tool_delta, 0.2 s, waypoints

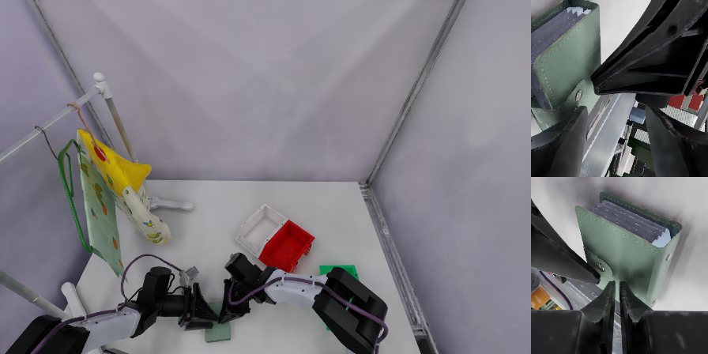R -108 850 206, -62 78 -10, 77 63 8, 4. L -135 827 195, 91 41 9, 40 -91 10, 49. Camera 893, 2 73 68, 100 -3 0

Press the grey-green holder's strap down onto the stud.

R501508502497501500499 L513493503503507502501
